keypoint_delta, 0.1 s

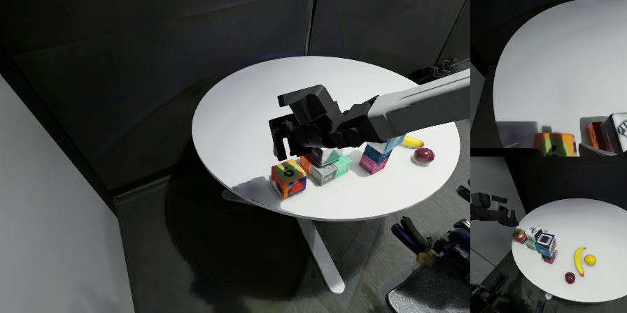R 99 487 487, -34 60 73, 92 5 39, 73. Camera 654, -6 72 70, 100 9 0

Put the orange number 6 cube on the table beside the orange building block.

done
